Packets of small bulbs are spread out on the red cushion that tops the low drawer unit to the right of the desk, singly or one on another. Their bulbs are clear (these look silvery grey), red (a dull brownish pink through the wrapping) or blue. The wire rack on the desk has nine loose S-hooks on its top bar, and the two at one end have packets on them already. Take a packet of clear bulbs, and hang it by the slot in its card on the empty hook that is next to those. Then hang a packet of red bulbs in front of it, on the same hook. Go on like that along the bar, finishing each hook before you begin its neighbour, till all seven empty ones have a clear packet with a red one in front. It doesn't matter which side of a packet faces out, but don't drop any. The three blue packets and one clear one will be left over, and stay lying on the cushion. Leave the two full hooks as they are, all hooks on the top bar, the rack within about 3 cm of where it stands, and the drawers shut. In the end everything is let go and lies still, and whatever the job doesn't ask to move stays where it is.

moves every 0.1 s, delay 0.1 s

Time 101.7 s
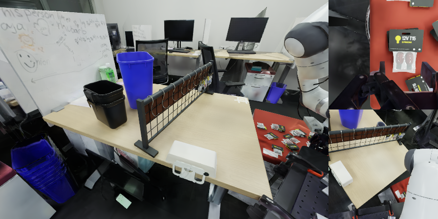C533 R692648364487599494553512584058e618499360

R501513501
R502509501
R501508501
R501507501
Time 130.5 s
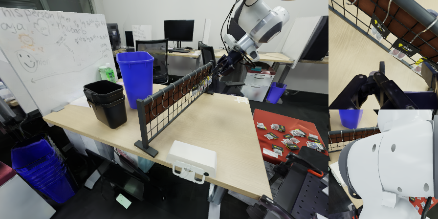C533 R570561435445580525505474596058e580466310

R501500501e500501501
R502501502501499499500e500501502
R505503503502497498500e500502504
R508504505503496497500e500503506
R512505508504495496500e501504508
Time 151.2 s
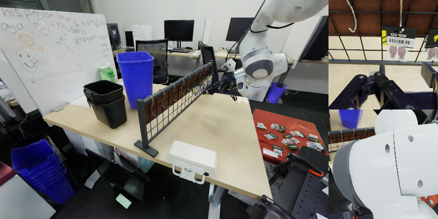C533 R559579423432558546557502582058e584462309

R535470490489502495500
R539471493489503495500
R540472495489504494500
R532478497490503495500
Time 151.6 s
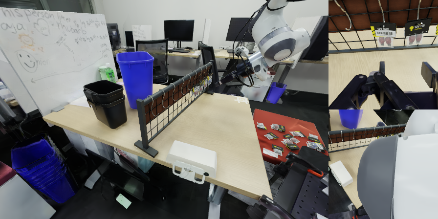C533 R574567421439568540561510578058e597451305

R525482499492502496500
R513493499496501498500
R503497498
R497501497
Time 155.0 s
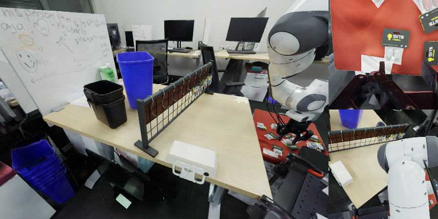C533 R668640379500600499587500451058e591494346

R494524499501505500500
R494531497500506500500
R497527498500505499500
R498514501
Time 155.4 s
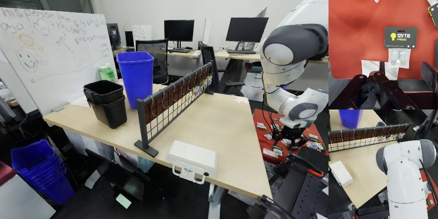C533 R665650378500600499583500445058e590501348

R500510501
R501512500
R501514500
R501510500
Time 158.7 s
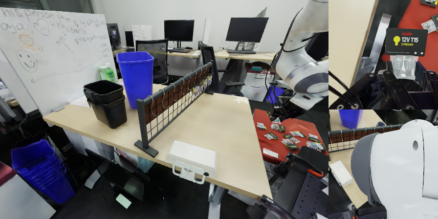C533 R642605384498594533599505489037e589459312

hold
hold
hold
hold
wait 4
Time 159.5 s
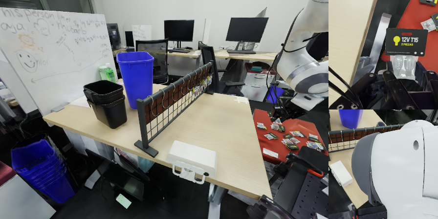C533 R642605384498594533599506489037e588459311

R490498507501496500490e498500497
R461490524505485502490e494499488
R420479543510472504490e491497475
R385466548515462505490e489496464
R364457538518457506490e491495459
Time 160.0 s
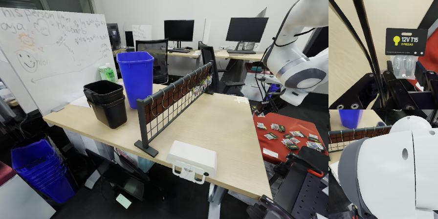C533 R619599396483590539597509521037e586459305

R359451522519456507490e495495459
R369450506518460506490e500495465
R396457495514469505490e502495473
R437472493509482504490e503496484
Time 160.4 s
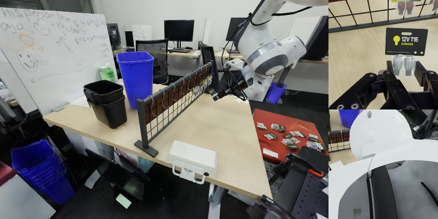C533 R562580404451577541566502575037e583457290

R481490498503494502490e502498496
R502499501
R503500501
hold
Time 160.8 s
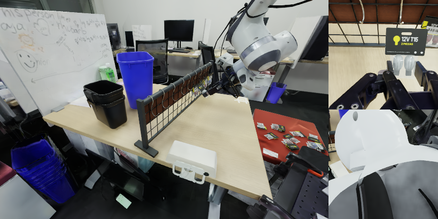C533 R552575403444573540558500581037e584457286

hold
hold
R493499505
R485498510
R485500511
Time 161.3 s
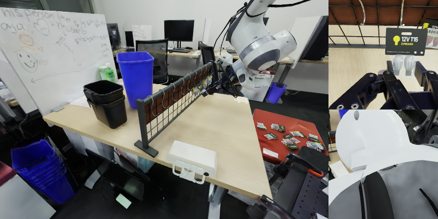C533 R550574404444573539558500582037e584457287

R492505508
R497508503
R497507503
R497507504
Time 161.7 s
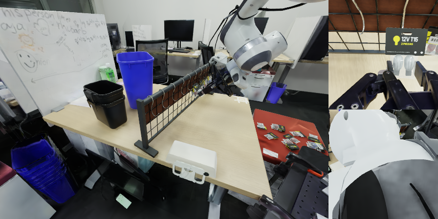C533 R547575406444573539558500582037e581459288

R497507504
R496507504
R497507503
R496509504502500502490
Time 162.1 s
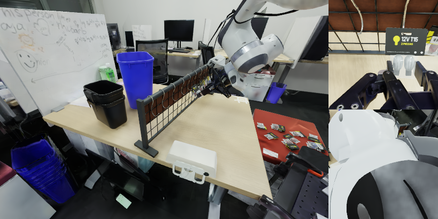C533 R545578407444573539558500582037e578462289

R494510505504500505490
R493512506505500507490
R494511506505500507490
R495509506505500506490
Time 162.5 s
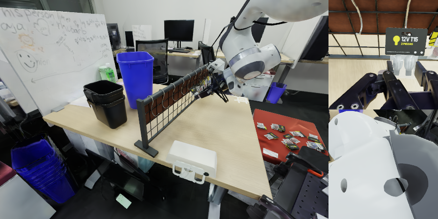C533 R543581409440567543558500582037e575465290

R497506504503500504490
R497505503503500504490
R495503504503500505490
R496505505504500505490
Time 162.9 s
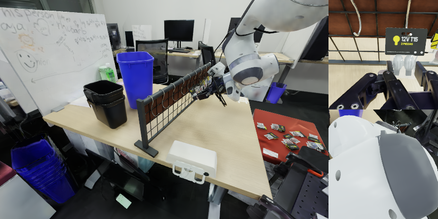C533 R541583410435561546558500582037e573468292

R496506505504500505490
R496504504503500504490
R498503502
hold
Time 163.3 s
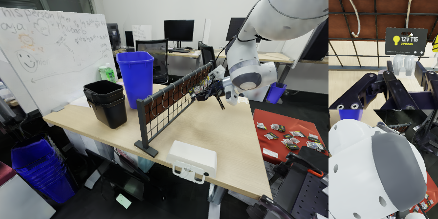C533 R540585412432555548557500582037e571471293

hold
hold
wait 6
R500500500500500500515
R500500500500500500515
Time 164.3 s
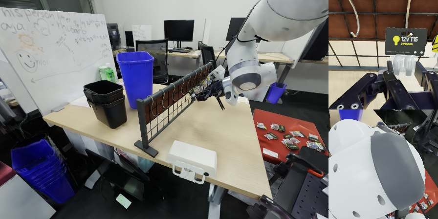C533 R539585412432555548557500582037e571471293

R500500500500500500515
R500500500500500500506
hold
hold
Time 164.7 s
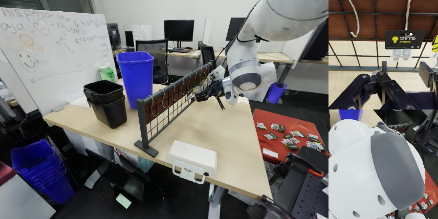C533 R539585412432555548557500582052e571471293

hold
hold
hold
hold
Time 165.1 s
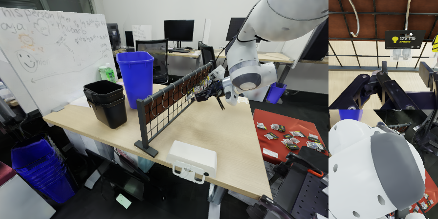C533 R539585412432555548557500582052e571471293

hold
R507494496500500500506
R514488492500500500506
R524479486503499498500
R529473484507498496500
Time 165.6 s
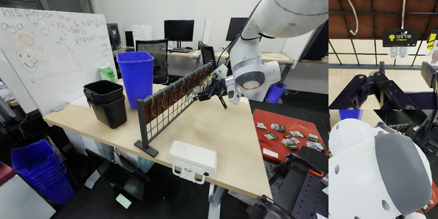C533 R543582411432555549558499582058e573468292

R537470485509498494500
R540469486509497493500
R544468490509497493500
R544469492509497493500
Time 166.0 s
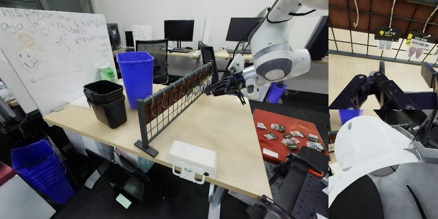C533 R556572407435554553555485582058e580460285

R537475494507497494500
R528480495505498496500
R514491497503499498500
R505498497
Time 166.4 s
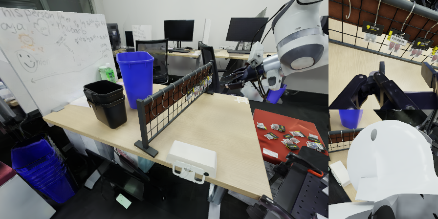C533 R572560405438553558550470581058e587454278

R499503497
hold
hold
hold
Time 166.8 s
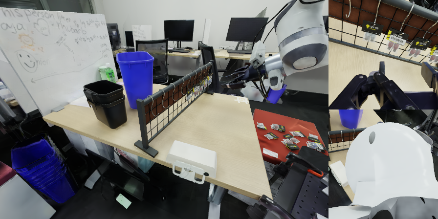C533 R572560405438553558549469581058e587454277

R502502500500499499500e500500502
R506503504502498496500e497502505
R514507510504497490500e493505510
R522511517505495486500e489508515
R528515520506493482500e486511521
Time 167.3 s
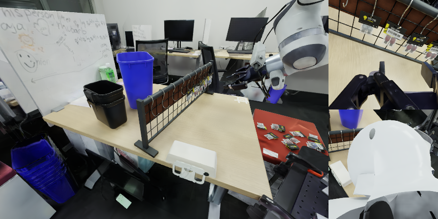C533 R575562406440555558545464581058e586455279

R536519523507491478500e485513527
R544524524507490475500e485515532
R550529524506488473500e486517538
R558533523504486471500e488520544
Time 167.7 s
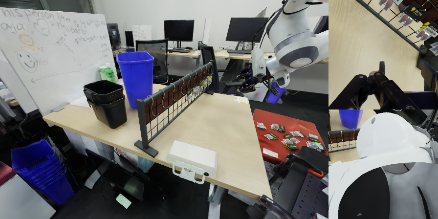C533 R593571416455569557515443581058e580461291

R565538520501485470500e493521549
R569542516498483470500e498522553
R573546510496481472500e504524557
R577549504493480474500e511525558
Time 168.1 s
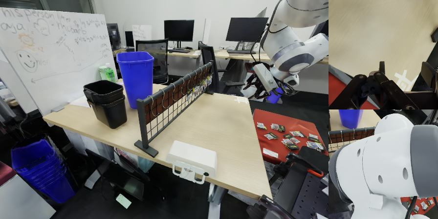C533 R617585421474582550476444579058e577469308

R577551497491480476500e517525558
R574552492489479479500e523526556
R570551485488479483500e528526552
R567551479487479487500e534525549
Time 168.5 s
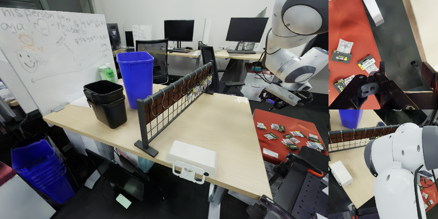C533 R653609418494595531434473570058e585481333

R561549476487479490500e538523544
R554546474488481493500e539522538
R545542474489483496500e537520531
R537537474491484498500e535518525
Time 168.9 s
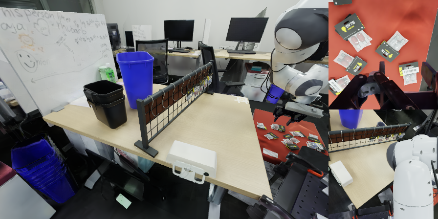C533 R678629405501599512414495550058e599491350

R530531478493486499500e532514519
R523524482494489500500e526511514
R515517488496492500500e519508509
R508508495498495500500e510504505
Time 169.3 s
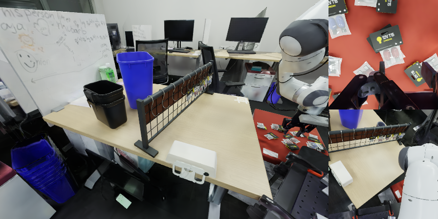C533 R689641396500600502407499536058e611497358

R502502500e503500501
R500498502
R500498502
R500498501
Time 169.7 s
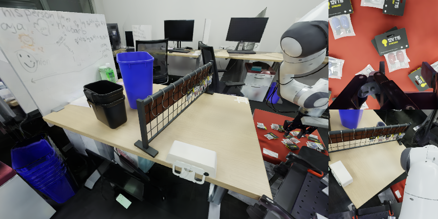C533 R691644394500600500405500532058e614499359

R500498501
R500498501
R500498501
hold
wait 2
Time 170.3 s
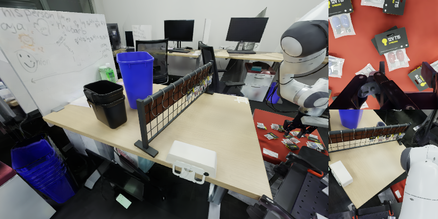C533 R691643394500600500405500531058e614498359

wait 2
R501501501500497500500
R501503501500494500500
R503506502500489500500
R504509502500486500500
R506513502500485500500
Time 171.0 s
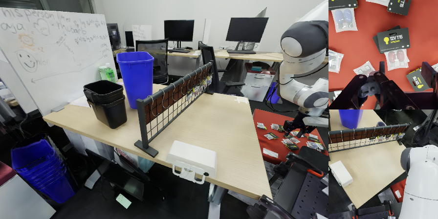C533 R691644394500600499402500520058e614499359

R505515502501486500500
R503516502501492500500
R501516502
R501513502
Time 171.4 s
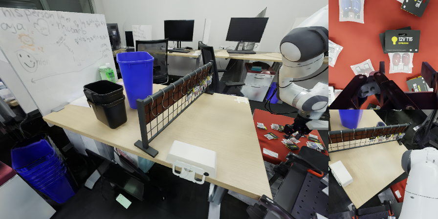C533 R692649394500600500400500505058e616503361

R501509502
R501508501
R501509502
R501510502
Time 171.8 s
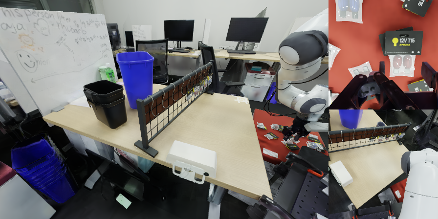C533 R692652395500600500400500505058e617505361

R501508501
R501506501
R501506501
R501506501500500500467
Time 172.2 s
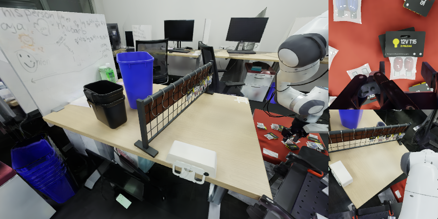C533 R692654395500600500400500505058e617507362

R501504501500500500467
R500502502500500500471
R500502501500500500481
R500502501500500500489
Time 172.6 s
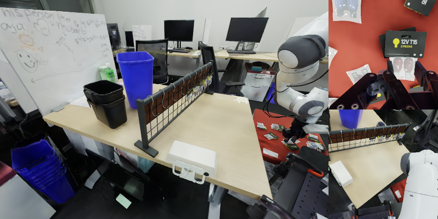C533 R692655395500600499400500504037e617508362

R500502500500500500489
R500502500500500500489
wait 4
R498491500
R497482500
R488467500501505500490
R480458499501510501490
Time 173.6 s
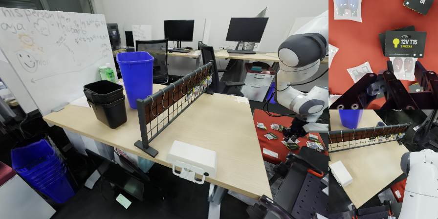C533 R692652395500600500400500506037e616505361

R469453497500514501490
R464453496500517501490
R459454495500518501490
R459456495500518501490
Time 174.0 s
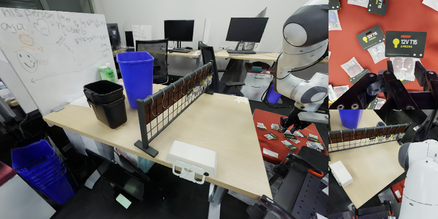C533 R679634396499600502404498528037e607489353

R459458495500518501490
R457459496501518502490
R456460494500518502490
R455460494500518501490
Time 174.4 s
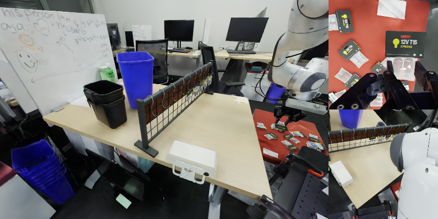C533 R662618396497600504415495553037e598474339

R455462495500518501490
R454463495500518502490
R462469494499515502490
R470475495499512502490
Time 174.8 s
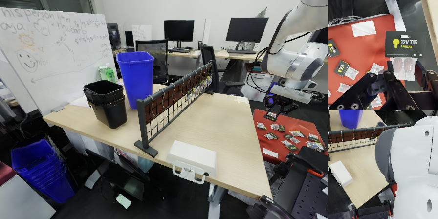C533 R643603396496600506432493573037e593462323

R486488495499506501490
R497496495
R503501496
R501500497
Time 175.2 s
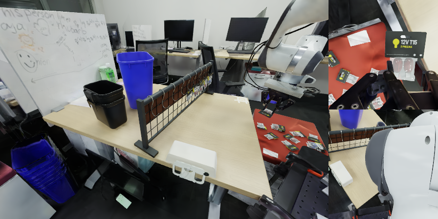C533 R638599396496600506438493578037e592459316

R498500497
R499500497
R500500497
hold
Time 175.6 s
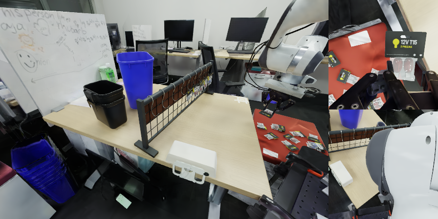C533 R638599395496600506438493578037e592459316

hold
hold
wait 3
R496500502501502501490e500499499
R483499507503506504490e501497497
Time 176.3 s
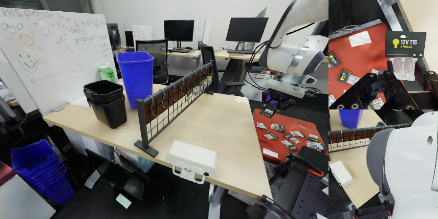C533 R638599395495600506438493578037e593458316

R463497514505512508490e503495494
R446495519506518512490e504493491
R434492520506523515490e505492490
R426488519506527518490e507491489
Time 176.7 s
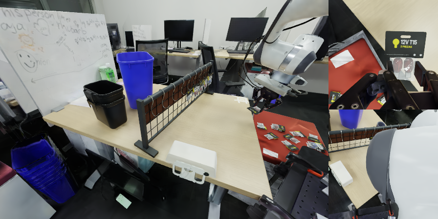C533 R621597401484598515458480588037e594456313

R420483516504529521490e508489487
R417479511501529524490e509490487
R419476506498529525490e510490488
R423474501495529525490e511490489
